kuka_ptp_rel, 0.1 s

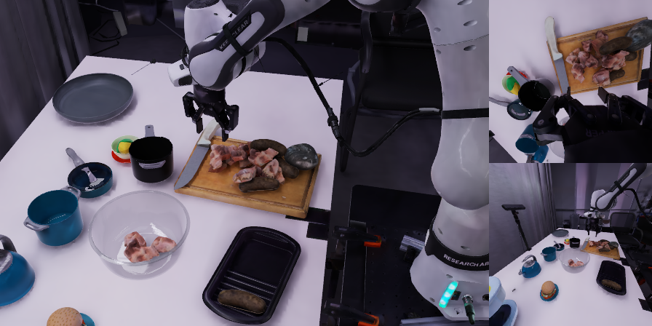R joints -36 28 8 -112 -6 140 -98, 544 -291 154, -1 0 -100, -96 28 1, 69. Camera 260 712 970, 15 -74 -66, -98 -20 0

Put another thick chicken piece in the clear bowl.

PTP_REL {A1 -0.10, A2 1.48, A3 -0.38, A4 0.36, A5 -0.07, A6 1.15, A7 0.84}
GRIP(68.5)
